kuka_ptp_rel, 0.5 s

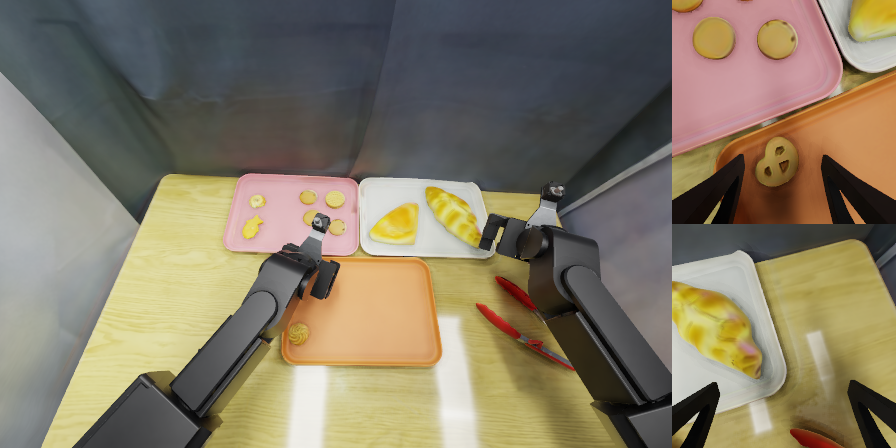R joints 4 28 14 -104 -24 -37 58, 487 -334 96, 55 -19 -81, -32 -95 0, 99. L joints -1 -11 -35 99 9 12 -61, 445 54 45, 45 -22 -87, -41 -91 1, 60. Torso joints 34. Base. Camera 215 25 615, 50 -2 -86, 0 -100 2

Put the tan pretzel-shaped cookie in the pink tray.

R: GRIP(100.0)
L: PTP_REL {A1 0.00, A2 0.00, A3 0.64, A4 -0.12, A5 -0.10, A6 -0.01, A7 0.00}
L: GRIP(60.8)
